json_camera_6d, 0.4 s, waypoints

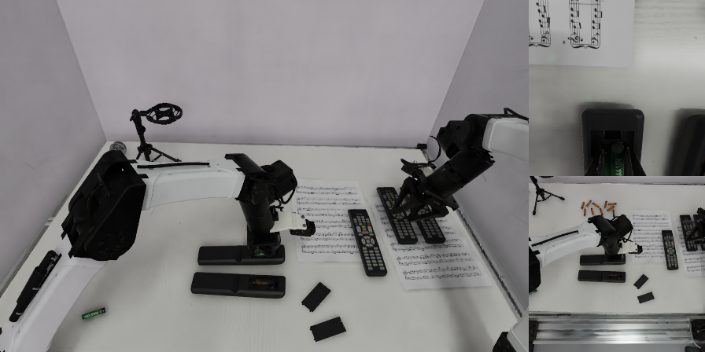R 313 82 733, -51 65 56, -86 -39 -33, 44. L 12 171 772, 20 73 66, 4 66 -75, 19. Camera 670, 2 -76 -65
{"right": {"position": [0.313, 0.082, 0.733], "rotation": [-0.010, 0.653, -0.758, -0.859, -0.393, -0.327], "gripper": 0.044}, "left": {"position": [0.012, 0.171, 0.772], "rotation": [0.979, -0.172, -0.106, 0.036, 0.664, -0.747], "gripper": 0.019}}

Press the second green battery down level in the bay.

{"right": {"position": [0.313, 0.082, 0.733], "rotation": [-0.011, 0.653, -0.758, -0.859, -0.395, -0.328], "gripper": 0.044}, "left": {"position": [0.016, 0.148, 0.755], "rotation": [0.969, -0.202, -0.144, 0.037, 0.691, -0.721], "gripper": 0.018}}
